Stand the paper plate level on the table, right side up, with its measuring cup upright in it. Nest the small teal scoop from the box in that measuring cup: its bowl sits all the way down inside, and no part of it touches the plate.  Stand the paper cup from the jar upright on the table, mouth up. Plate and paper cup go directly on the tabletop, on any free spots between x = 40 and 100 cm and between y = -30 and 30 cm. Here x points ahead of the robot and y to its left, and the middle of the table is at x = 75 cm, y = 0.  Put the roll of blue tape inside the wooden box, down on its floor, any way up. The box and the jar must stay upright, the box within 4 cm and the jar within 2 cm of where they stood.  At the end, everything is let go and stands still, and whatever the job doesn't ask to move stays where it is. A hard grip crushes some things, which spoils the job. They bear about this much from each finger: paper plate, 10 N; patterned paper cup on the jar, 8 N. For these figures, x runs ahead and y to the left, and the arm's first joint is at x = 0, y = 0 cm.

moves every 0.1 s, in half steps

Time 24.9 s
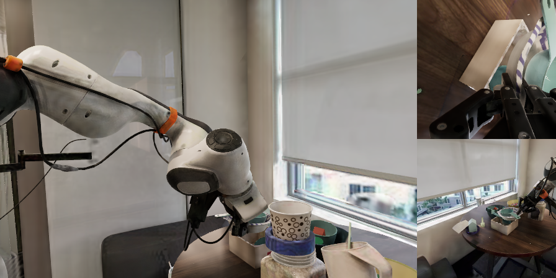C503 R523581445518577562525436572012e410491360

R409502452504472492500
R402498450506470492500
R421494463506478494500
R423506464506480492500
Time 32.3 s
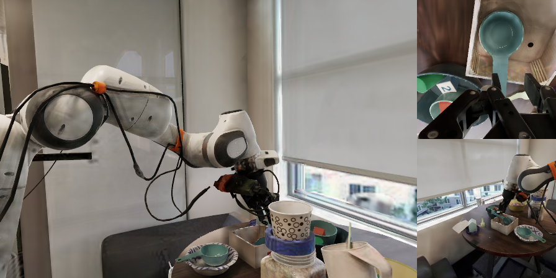C503 R544582462531594515438507578036e432500378

R501498489494502502500
R498498488494502502500
R498498488494502502500
R499498490
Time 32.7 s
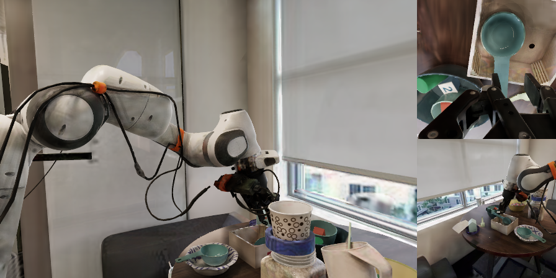C503 R544581462530594514438508578036e432500378

R500500494
R501500496
hold
hold
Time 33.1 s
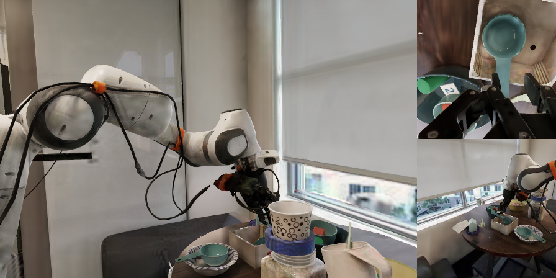C503 R544581461530595513439509579036e433500379

hold
R511524503501500502500
R520548504503498503500
R526566508
R530572513
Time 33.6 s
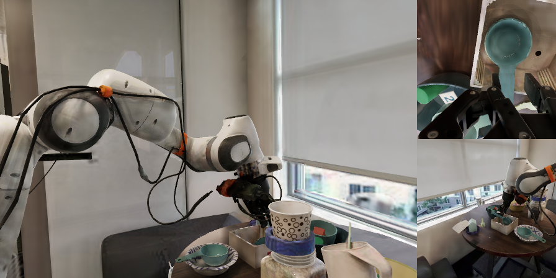C503 R545588460528595511439509579036e435501380

R526558517506498498500
R524542515506498498500
R517520513506498498500
R514506510506498498500
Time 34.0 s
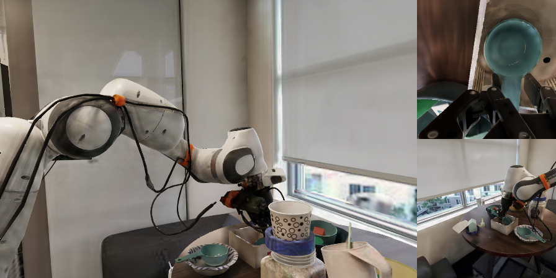C503 R547595461528595511439508579036e438504382

R511498507505498496500
R508496506505498496500
R508496506505498496500
R508496506505498496500
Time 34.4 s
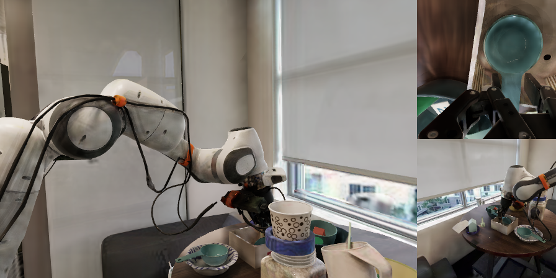C503 R548595462529595512439508579036e439504382

R505498503504498499464
R503502501504498499464
R500502500503498501466
R497504499503498501475
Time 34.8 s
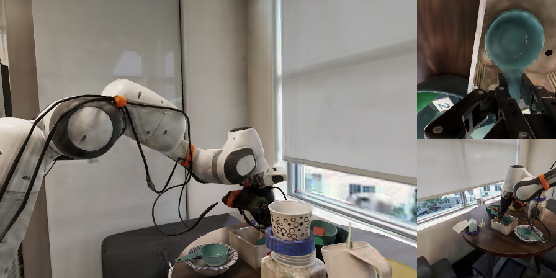C503 R549594462530595513439508579022e439504382

R496478499501504502478
R493454498501510502478
R493414498501522504478
R490378495502532506490
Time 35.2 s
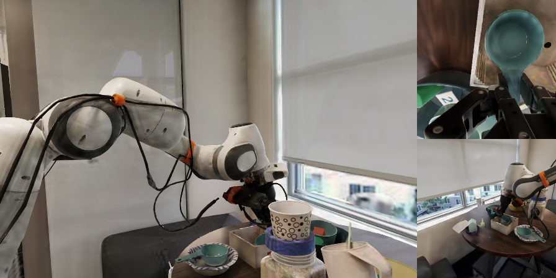C503 R550589463530594513443507582022e438504382

R480372490502538506490
R470382487500544506490
R455426479501550508490
R448464471498554507490
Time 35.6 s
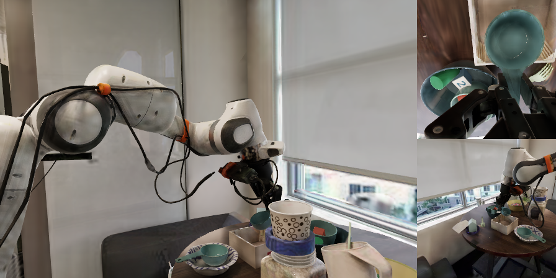C503 R547574462529595511460502592022e435501380

R445488461498556507490
R441500456496558506490
R437500449496558506490
R434496446497558505490
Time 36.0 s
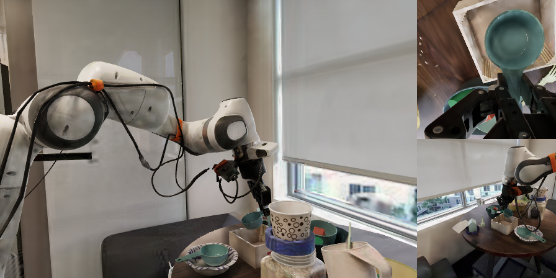C503 R542575460528596505482500598022e432500380

R431494445497558505490
R431494445497558505490
R429494445497558505490
R431494445497558505490
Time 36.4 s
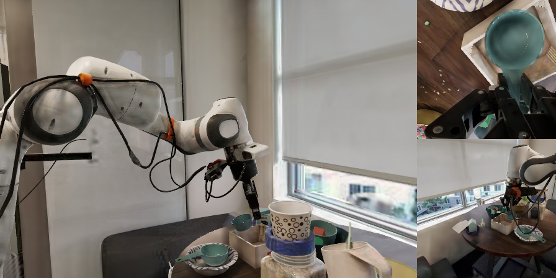C503 R533576455524597499512498599022e427498377

R431494445497558505490
R431494445497558503490
R431494445497558503490
R431494445497558503490
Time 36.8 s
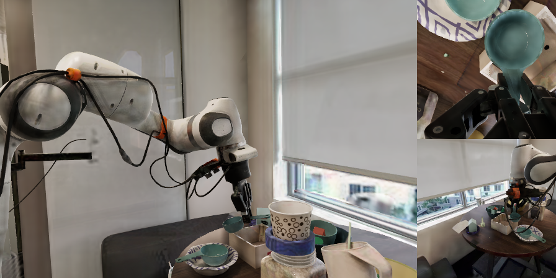C503 R527576450520598495535498594022e424496375

R431494445497560503490
R432494447497560505490
R435500448497558505490
R436504452499556504490
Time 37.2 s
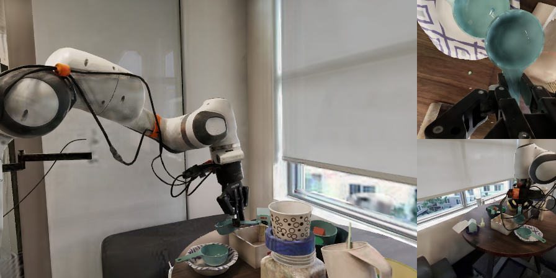C503 R519578445515598490562499578022e421494372

R447504461499542503490
R451508466499538504490
R455510471499534504490
R458510474499532504490
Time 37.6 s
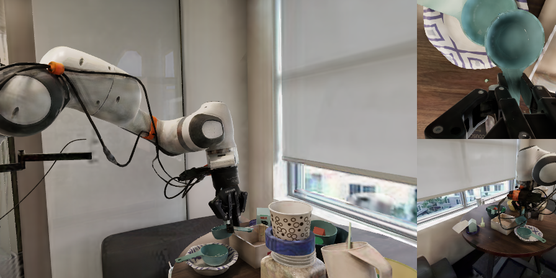C503 R515581442512599488574499567022e419494370

R460508475499528504490
R463506478499524503490
R465504478499524503490
R466502480501522502490
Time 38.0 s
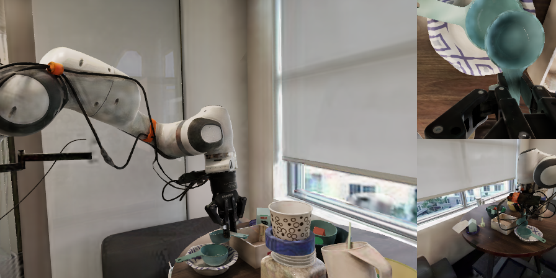C503 R513583441510599487580500560022e418494370

R467502481501522502490
R469498483501518502490
R474494485501514502490
R479492488500510500490
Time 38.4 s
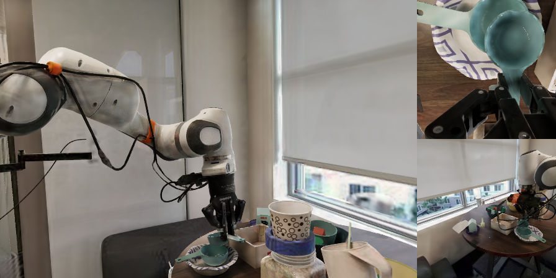C503 R511585439508599487583500555022e418493369

R482490489500510500490
R482490489500508500490
R482490489500508500490
R482490491
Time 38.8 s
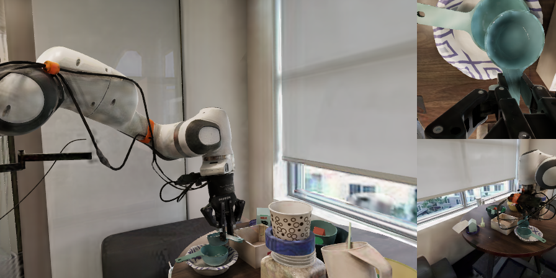C503 R510584439508599487585500553022e417493369

R485492494
R490496495
R495498497
hold
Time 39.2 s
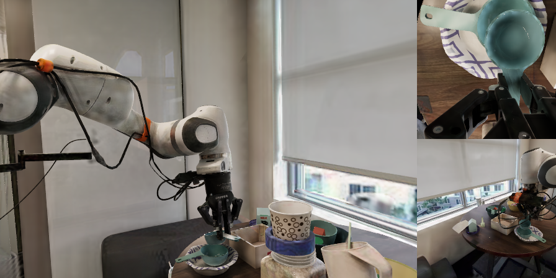C503 R508583438508599487586500552022e416493368

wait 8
R499510504
R496516506
R495532504
R497542503
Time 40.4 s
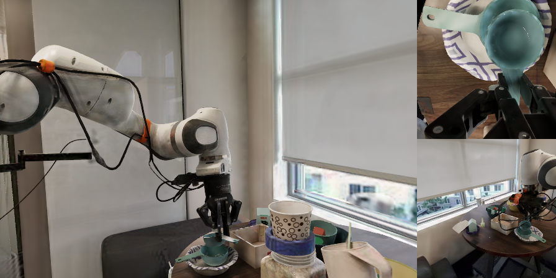C503 R507585438507599486585502552022e416493368

R499546504
R504542507
R506534506
R506528506
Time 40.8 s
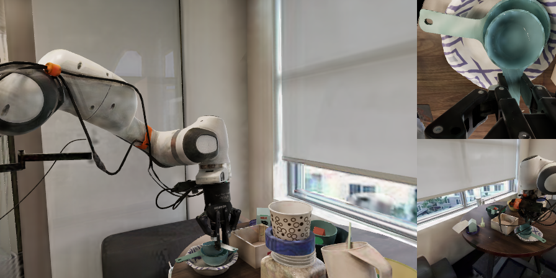C503 R507590438506599485586503552022e417493369

R506526506
R508526506
R508526506
R508524506
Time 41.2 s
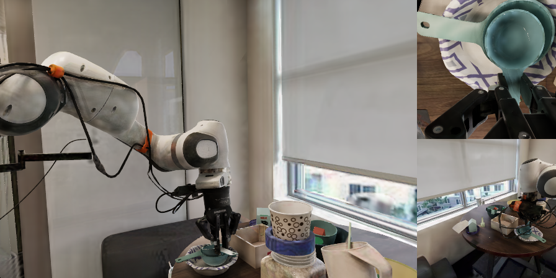C503 R507593438506599485586503552022e418493369

R508518506
R509512503
R509508503
R509506503
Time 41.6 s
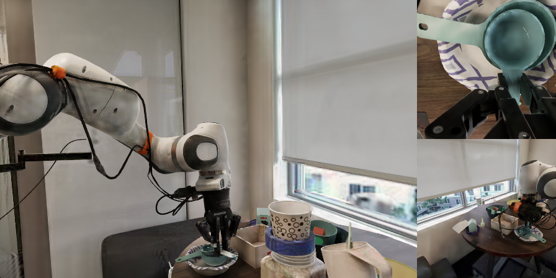C503 R506595438506599485586503552022e418493370

R509506503503500495514
R509506503503500495509
R507504502501500496509
R506502500
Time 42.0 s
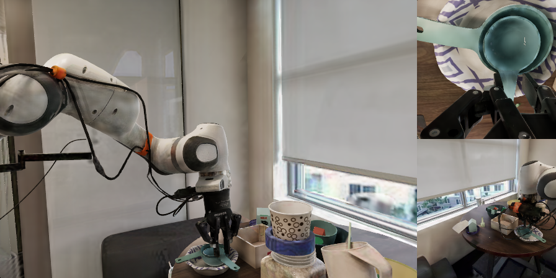C503 R507595439507599487586501552031e418493370

R506502498
R503500497
hold
hold
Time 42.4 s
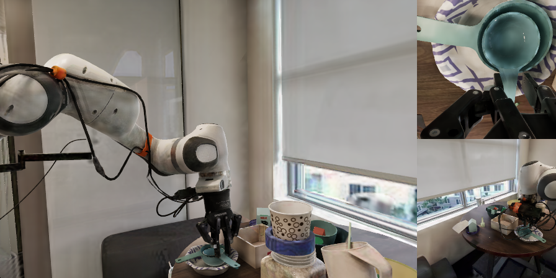C503 R508595439508599486586500552031e418493370

hold
hold
hold
R497470503
R496442508
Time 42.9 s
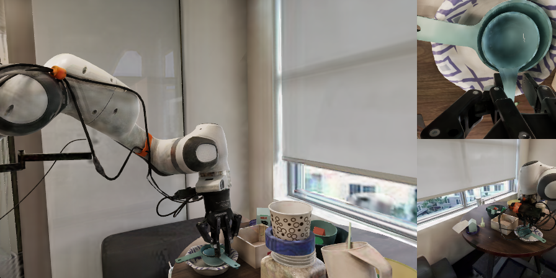C503 R508595439508599486586500552031e417493369

R504404492497492497500
R510374472491486492500
R524364438483476487540
R533366414477468482540
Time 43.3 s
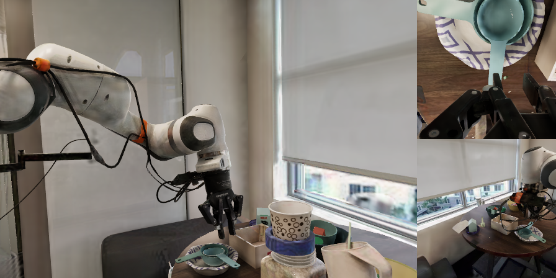C503 R512579435516597483582496557037e414492366

R538374397473462482540
R540382392473460482540
R542384390471458482538
R541386388470458480530
